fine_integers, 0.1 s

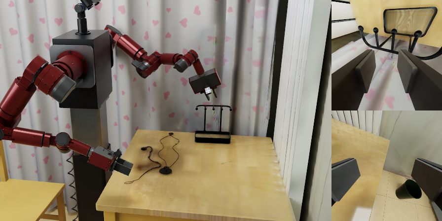R 286 -441 172, 92 -2 -39, 10 -95 28, 78. L 610 252 256, 38 31 -87, -92 1 -40, 32. Camera 566 -1712 883, -10 93 -34, 99 10 0
28582,-44094,17226,24491,3575,16180,7758,60993,25199,25625,-19072,18101,-878,3204

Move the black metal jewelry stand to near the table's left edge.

28582,-44094,17226,24491,3575,16180,7758,60988,25102,26812,-19048,18161,-898,3228
